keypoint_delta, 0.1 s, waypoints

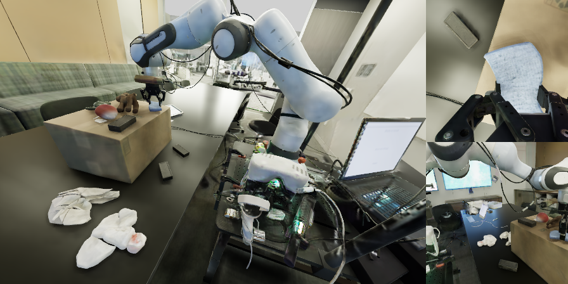R -318 304 824, 4 100 1, -99 4 -14, 53. Camera 595, 8 53 85, 99 -15 0

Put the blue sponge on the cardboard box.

R479509510453503488533498497
